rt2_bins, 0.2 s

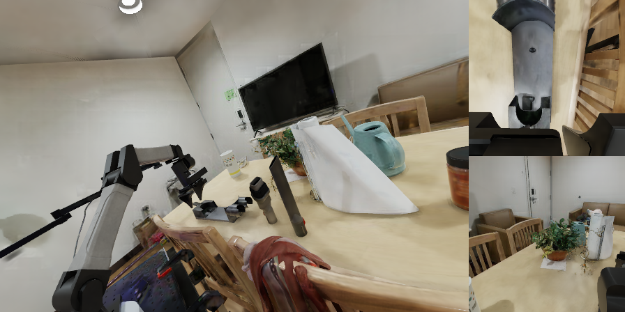R 355 325 98, 6 -17 -98, -93 -36 1, 56. Camera 215 -459 394, 47 86 -22, 76 -52 -40

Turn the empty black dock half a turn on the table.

0 129 128 115 128 128 128 63
